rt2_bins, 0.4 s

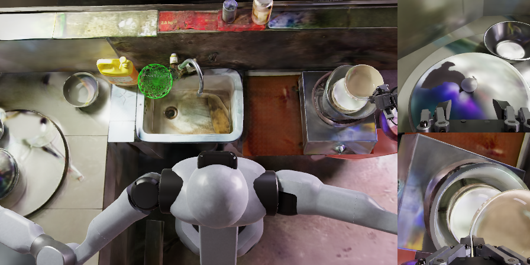R 350 -559 305, 27 6 -96, 92 28 28, 3. L 38 974 175, 42 56 -72, 79 -61 -1, 59. Camera -28 -6 1487, 21 7 -98, 1 -100 -6

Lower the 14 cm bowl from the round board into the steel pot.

0 128 128 128 128 128 128 255 125 133 128 128 126 139 86
